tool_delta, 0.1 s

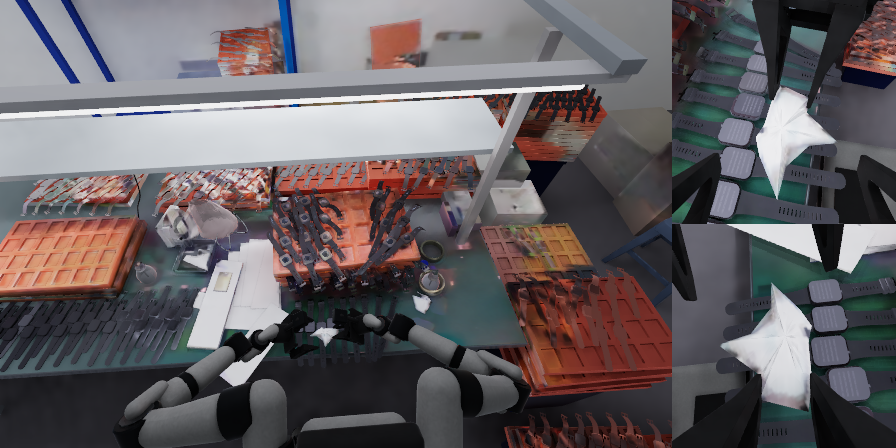R -12 1075 405, -77 64 1, 2 1 100, 30. L -88 1053 392, 82 54 18, 22 -2 -97, 88. Camera 1179, -1 78 63, 100 1 0

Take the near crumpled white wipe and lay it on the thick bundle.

R504501502500500500497 L504501503500500503502
